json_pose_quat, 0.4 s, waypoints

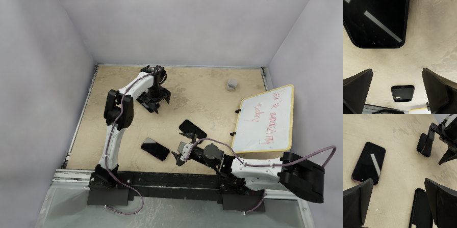R 158 -2 130, 45 87 -17, 83 -34 44, 87. L 409 92 44, 3 -5 -100, 76 -65 5, 87. Camera -126 7 910, 49 3 -87, 4 -100 -1
{"right": {"position": [0.158, -0.002, 0.130], "rotation": [0.198, -0.544, -0.539, -0.611], "gripper": 0.087}, "left": {"position": [0.409, 0.092, 0.044], "rotation": [0.027, 0.907, 0.420, 0.002], "gripper": 0.087}}

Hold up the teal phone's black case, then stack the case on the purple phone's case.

{"right": {"position": [0.165, -0.009, 0.173], "rotation": [0.172, -0.422, -0.584, -0.672]}, "left": {"position": [0.448, 0.155, 0.062], "rotation": [0.025, 0.915, 0.401, 0.025], "gripper": 0.088}}
